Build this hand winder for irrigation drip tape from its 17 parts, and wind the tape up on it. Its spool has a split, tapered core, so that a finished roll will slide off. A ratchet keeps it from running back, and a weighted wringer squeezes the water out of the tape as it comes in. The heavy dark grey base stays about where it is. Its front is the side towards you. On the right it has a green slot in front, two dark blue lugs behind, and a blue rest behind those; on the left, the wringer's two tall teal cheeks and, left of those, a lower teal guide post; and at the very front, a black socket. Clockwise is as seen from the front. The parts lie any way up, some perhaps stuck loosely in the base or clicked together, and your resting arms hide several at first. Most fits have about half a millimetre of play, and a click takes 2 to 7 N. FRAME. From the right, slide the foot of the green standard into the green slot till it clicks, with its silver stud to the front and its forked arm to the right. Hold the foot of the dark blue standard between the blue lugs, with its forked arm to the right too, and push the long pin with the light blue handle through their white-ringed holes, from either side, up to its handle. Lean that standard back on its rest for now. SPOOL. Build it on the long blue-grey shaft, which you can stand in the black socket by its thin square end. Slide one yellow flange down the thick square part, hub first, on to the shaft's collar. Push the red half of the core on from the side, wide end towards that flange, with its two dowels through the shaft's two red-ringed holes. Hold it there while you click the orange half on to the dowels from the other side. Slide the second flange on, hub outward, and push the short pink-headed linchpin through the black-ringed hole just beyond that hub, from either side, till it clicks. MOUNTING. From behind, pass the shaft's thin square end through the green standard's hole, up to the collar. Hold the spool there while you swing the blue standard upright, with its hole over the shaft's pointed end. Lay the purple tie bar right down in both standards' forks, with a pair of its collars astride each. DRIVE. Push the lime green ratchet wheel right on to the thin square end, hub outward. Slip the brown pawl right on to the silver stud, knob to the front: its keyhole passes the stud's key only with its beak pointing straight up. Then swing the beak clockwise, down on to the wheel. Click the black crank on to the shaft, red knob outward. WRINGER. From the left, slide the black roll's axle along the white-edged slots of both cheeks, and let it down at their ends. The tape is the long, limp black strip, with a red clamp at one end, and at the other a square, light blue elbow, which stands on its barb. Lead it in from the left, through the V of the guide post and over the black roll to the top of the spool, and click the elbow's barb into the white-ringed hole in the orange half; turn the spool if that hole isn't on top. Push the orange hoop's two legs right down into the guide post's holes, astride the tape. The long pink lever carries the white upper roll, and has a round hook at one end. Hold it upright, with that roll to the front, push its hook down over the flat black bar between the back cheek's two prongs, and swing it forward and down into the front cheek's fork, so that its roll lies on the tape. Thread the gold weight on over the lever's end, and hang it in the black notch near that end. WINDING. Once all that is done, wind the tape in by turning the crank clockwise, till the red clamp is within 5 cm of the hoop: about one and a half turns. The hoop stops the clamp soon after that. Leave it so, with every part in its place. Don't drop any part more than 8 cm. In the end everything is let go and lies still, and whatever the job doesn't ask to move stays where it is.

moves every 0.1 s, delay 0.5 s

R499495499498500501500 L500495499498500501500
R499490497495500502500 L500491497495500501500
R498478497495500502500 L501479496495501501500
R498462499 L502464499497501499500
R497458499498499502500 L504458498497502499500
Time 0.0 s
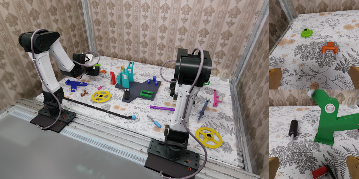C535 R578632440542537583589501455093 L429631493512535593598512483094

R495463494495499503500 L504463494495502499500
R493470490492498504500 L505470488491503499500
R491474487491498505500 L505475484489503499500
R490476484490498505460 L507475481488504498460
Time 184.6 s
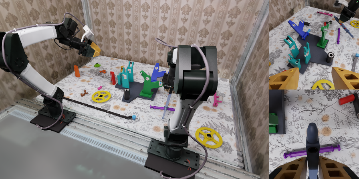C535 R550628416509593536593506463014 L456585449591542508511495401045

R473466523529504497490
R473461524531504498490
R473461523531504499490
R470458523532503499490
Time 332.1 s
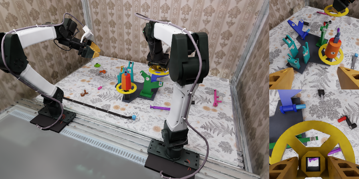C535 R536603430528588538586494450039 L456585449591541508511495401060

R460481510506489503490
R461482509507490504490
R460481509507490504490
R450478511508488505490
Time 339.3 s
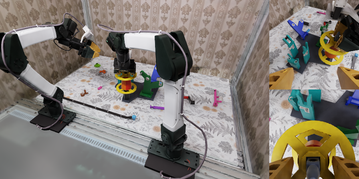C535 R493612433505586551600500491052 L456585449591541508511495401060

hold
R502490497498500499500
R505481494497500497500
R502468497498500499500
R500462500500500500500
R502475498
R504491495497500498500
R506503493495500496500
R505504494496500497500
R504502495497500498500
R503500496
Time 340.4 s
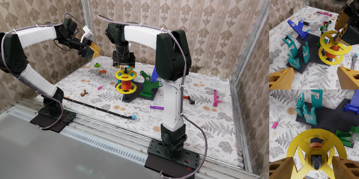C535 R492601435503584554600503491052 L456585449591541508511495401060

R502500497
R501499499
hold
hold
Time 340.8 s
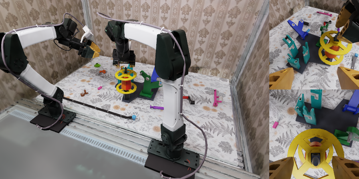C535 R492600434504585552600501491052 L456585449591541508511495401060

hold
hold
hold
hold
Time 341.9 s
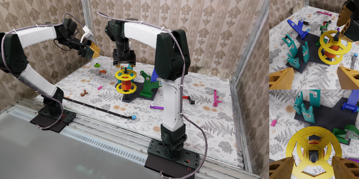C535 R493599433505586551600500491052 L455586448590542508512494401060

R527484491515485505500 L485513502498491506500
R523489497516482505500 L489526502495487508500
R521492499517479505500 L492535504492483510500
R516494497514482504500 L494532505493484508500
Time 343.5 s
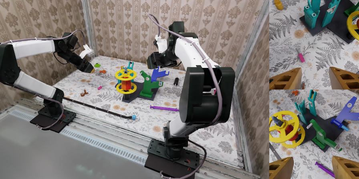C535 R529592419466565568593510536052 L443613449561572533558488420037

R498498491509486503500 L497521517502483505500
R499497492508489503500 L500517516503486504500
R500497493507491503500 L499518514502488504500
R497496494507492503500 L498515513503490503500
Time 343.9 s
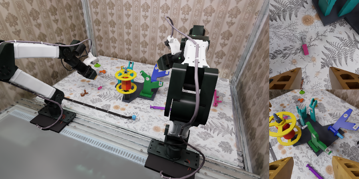C535 R539589418456555571587506549052 L443625450544581539574492433037

R497495494506493503500 L499513512503492503500
R497494495506494502500 L499512510503494502500
R497495495505495502500 L500511510503494502500
R498494496505496502500 L499511508502495502500
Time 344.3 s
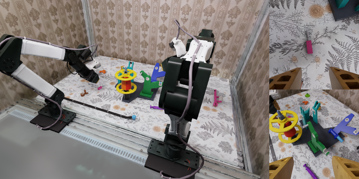C535 R541590417450550570582504557052 L443632452534585540582494443037

R499493497505497502500 L499511507502496503500
R500493498505497502500 L498511505502497503500
R498493498505497502500 L498509505502497503500
R497493497504497502500 L498506505502497502500
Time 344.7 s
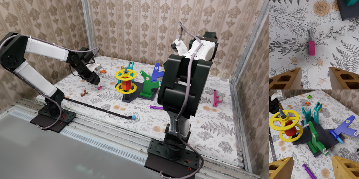C535 R542590417447548570580503560052 L443636453531586541585495447037

R495493497504497502500 L498504506503497502500
R495493497504497502500 L498503506503497502500
R495493497504497502500 L498503505503497502500
R495493497504497502500 L498503505503497502500
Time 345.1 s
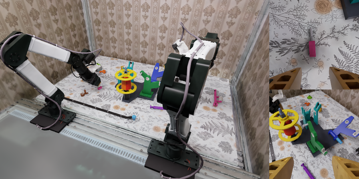C535 R544590417447547570580502560053 L443638453529587541585495448037

R496494497503498502500 L498503504502497502500
R497496498 L498502503
R497497498 L499501502
R498498498
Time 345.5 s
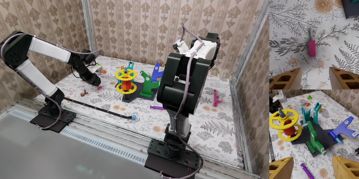C535 R544590417446547570580501560053 L443639453529587541585496448037

R499499498
hold
hold
hold
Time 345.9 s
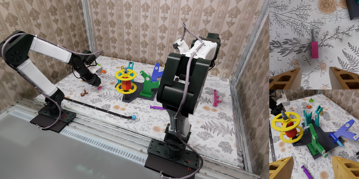C535 R543589417444544570578501562053 L443639454526586543587498450037

hold
hold
hold
hold
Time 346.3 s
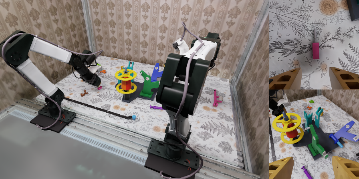C535 R543588416444543570578501562053 L443639455526586544587499451037

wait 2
L502502501500501499500
L503503503501500498500
L505503505
L506503507502500497500
L507503508502500497500
L507503508502500497500
L506503507502500497500
L506503507502500497500
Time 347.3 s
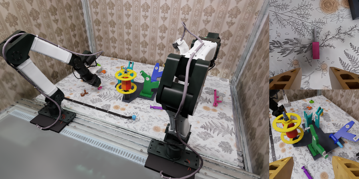C535 R543588416444543570578500562053 L443641455526586543587499451037

L506503507502500497500
L506504507
L506504507
L505503507
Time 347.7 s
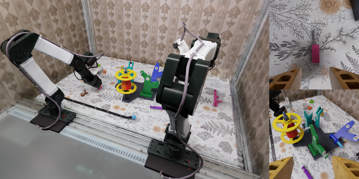C535 R543588416444543570578501562053 L444643456526586544587499451037

L505503507
L505503507
L505504507
L504504507
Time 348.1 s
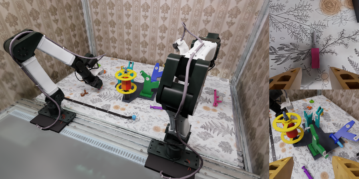C535 R543588416444544570578501562053 L445645457526586544587498451037

L504504507
L504503507
L504503507
L503504506500500499500
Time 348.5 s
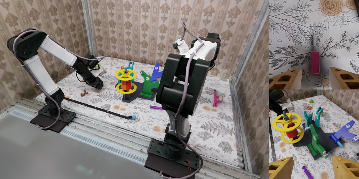C535 R543588416444544570578501562053 L446647458527586544587498451037

L501505505
L501503504
L501502502
L500502500
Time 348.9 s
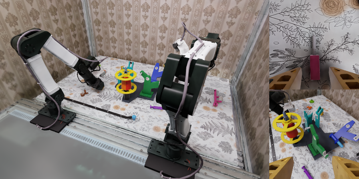C535 R543588416444544570578501562053 L446649459527586544587498451037

L499503500
L499503500
L499502500
L499502499
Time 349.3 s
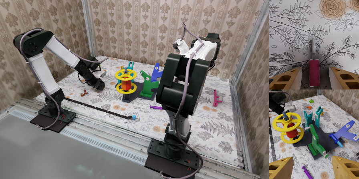C535 R543588416444544570578501562053 L447650460527585545587498451037

L499502498
L499502498
L499503498
L499502498
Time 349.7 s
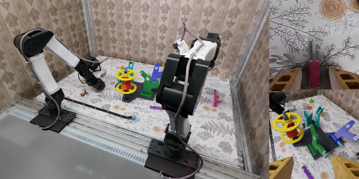C535 R543588416444544570578501562053 L447650460527585546587498451037

L500500500500500500500
hold
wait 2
L500500500500500500463
L500500500500500500463
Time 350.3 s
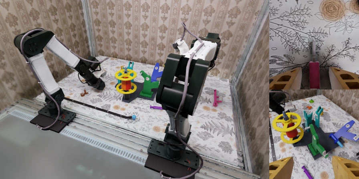C535 R543588416444544570578501562053 L447650461528585546587498451037

L500500499500500500484
L500500499500500500489
L500500499500500500489
L500500499500500500489
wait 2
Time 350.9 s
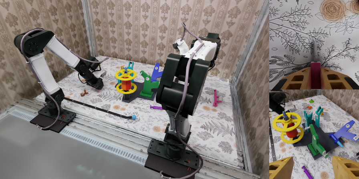C535 R543589416444544570578501562053 L447650461528584546587498451012

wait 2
L497495496498500502490
L493490493496499503490
L493474492496499504490
L494459494496498503490
L500442497498497501490
L504431500500496499490
L505430494498495500490
L504434488496494502490
L504434483495493503490
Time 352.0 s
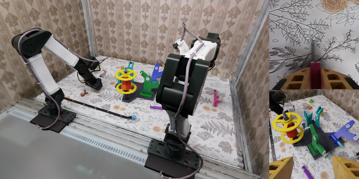C535 R543589416444544570578501562053 L445649458525587542587499451012

L502432481496491504490
L505429478497488503490
L507428477498486503490
L512440473498483503490
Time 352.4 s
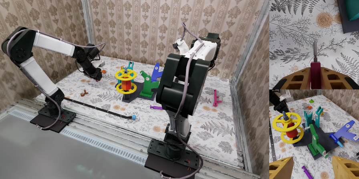C535 R543589416444544570578501562053 L448630458526588541588496452012

L514454471497482504490
L514471469497481505490
L513479471499480505490
L505484482501482504490
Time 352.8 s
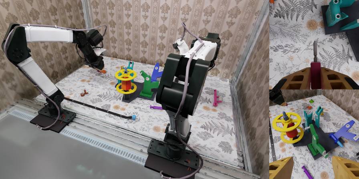C535 R543589416444544570578501562053 L454610453525589538589494455012

L507486483503482502490
L511486482505482501490
L511486485506485501490
L515488484507485499490
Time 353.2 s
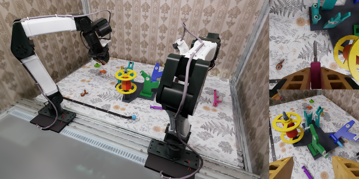C535 R543589416444544570578501562053 L465597442521591535593493464012

L515489484509484499490
L514488487509486498490
L519490484509487497490
L519492485510486495490
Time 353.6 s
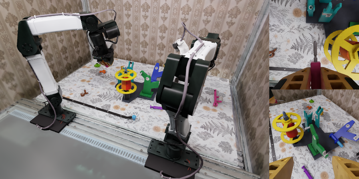C535 R543589416444544570578501562053 L471596433514593535596495474012

L523492483511487494490
L523495483511489494490
L520495489510489494490
L516494495510490494490
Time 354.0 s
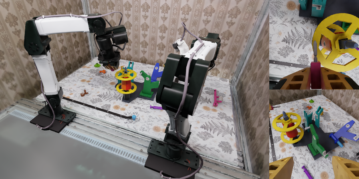C535 R543589416444544570578501562053 L479596424511592538598495483012

L514492498509492494490
L511490500509494495490
L510491504508495495490
L509493508508496495490
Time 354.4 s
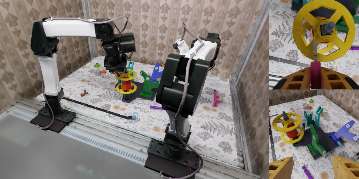C535 R543589416444544570578501562053 L487599416511590542599492490012

L508495510508497496490
L509496510508498496490
L506498511508498498490
L503501512507498499490
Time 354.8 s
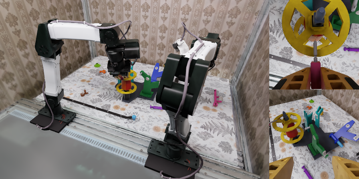C535 R543589416444544570578501562053 L490601412511589545599491495012

L501502513507497500490
L501499512507498500490
L502496510507498499490
L502495510507498499490
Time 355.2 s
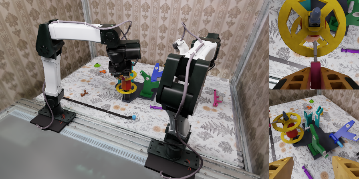C535 R543589416444544570578501562053 L492602412512588546599488496012

L502495510507498499490
L502495510507498499490
L501495510507498499490
L501496509506498499490
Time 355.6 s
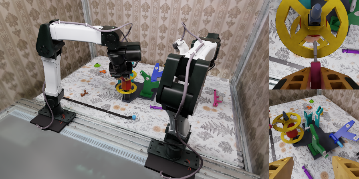C535 R543589416444544570578501562053 L492603413512588547599489496012

L501496507504499499490
L501497504
L501498502
hold
hold
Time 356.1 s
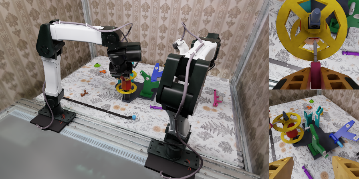C535 R543589416444544570578501562053 L492603414512586549599489496012

hold
hold
L502498502501500499490
L503498504501500497490
